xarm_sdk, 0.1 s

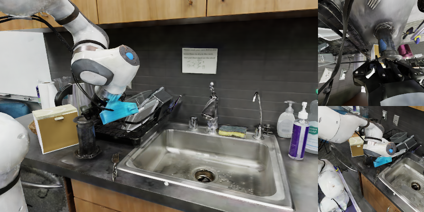R 380 125 153, 12 71 -69, -98 18 2, 23. Camera -115 -497 422, 81 51 -29, 53 -85 -2
arm.set_servo_cartesian([380.2, 125.4, 153.3, 178.7, 46.2, -101.2])
arm.set_gripper_position(223)

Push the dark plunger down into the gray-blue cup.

arm.set_servo_cartesian([377.5, 127.2, 126.8, 178.0, 44.6, -101.1])
arm.set_gripper_position(1)
